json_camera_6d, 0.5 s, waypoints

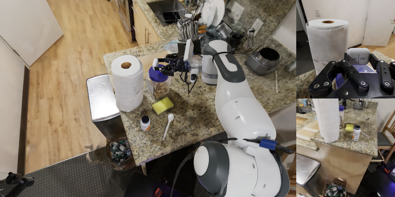R 49 -179 793, -94 -9 33, 25 -82 51, 58. Camera 804, 0 -53 -85
{"arm": {"position": [0.049, -0.179, 0.793], "rotation": [-0.227, -0.560, -0.797, 0.252, -0.824, 0.507], "gripper": 0.058}}

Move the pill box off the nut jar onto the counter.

{"arm": {"position": [0.047, -0.163, 0.811], "rotation": [-0.190, -0.569, -0.800, 0.294, -0.811, 0.506], "gripper": 0.018}}
